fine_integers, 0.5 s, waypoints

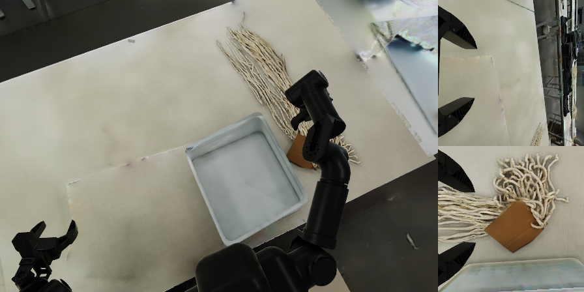R 429 -563 88, -9 1 -100, 11 99 0, 94. L 478 432 194, 75 -33 -57, -41 -91 0, 94. Camera 129 -3 1241, 31 -16 -94, -45 -89 0
42879,-56252,8846,-1731,-30454,-109,9440,47797,43211,19448,25744,-5481,13411,9440

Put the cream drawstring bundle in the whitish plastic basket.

42000,-56869,788,-2113,-30308,-64,9440,47797,43211,19448,25744,-5481,13410,9440
